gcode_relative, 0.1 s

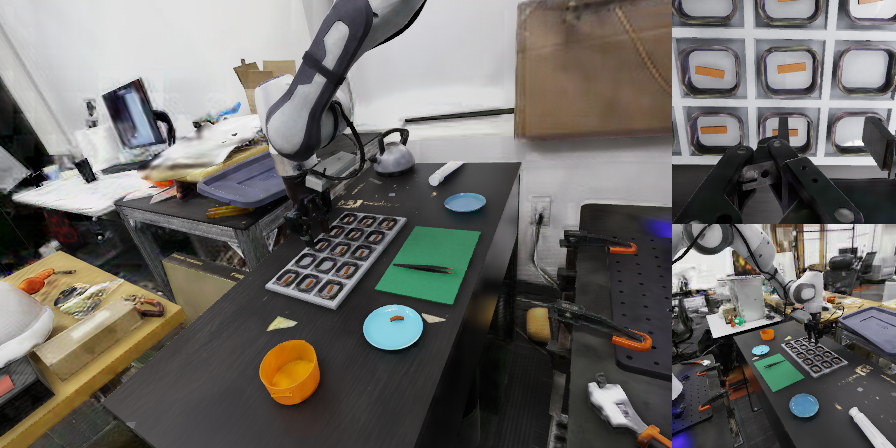R 689 0 56, -2 1 -100, 3 100 1, 58. Camera 225 530 450, 54 -70 -47, -84 -50 -22

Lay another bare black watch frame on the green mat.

G91 G1 X-3.7 Y5.5 Z-3.5 A0.0 B-0.1 C-0.3 S58.4
